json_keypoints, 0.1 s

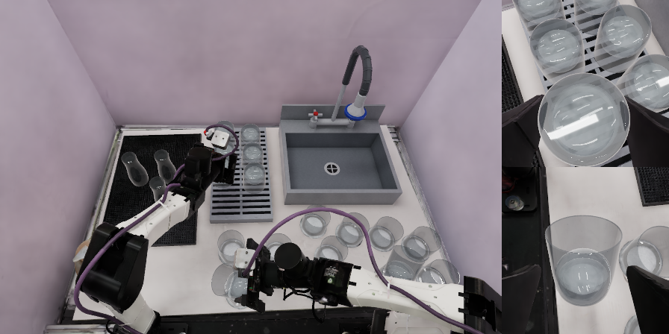R 113 63 158, 10 89 -45, 100 -9 4, 85. L 467 124 161, 87 -32 -38, -35 -94 0, 70. Camera -85 46 934, 57 -1 -82, 0 -100 1
{"right": {"points": [101.2, -43.2, 212.5, 60.8, 67.7, 155.7, 165.4, 58.4, 160.4]}, "left": {"points": [363.3, 162.8, 207.4, 451.5, 82.1, 161.2, 482.8, 166.7, 161.3]}}

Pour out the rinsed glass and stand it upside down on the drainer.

{"right": {"points": [102.7, -28.9, 202.1, 62.8, 83.0, 146.7, 167.5, 73.0, 151.3]}, "left": {"points": [372.2, 164.0, 178.6, 467.2, 101.4, 133.3, 484.4, 147.3, 132.5]}}
